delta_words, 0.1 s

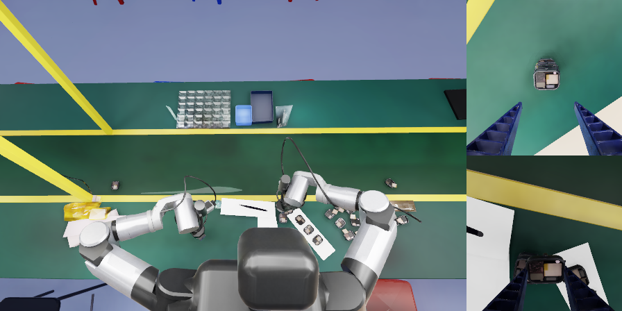R 230 1207 280, 1 100 0, 97 -1 24, 44. L -188 1124 181, -1 100 0, 69 0 -72, 66. Camera 1259, -2 91 42, 100 2 0

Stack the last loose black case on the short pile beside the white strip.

R left 10 down 1 near 16 cw 7 close 44 L right 0 tipaway 0 close 1
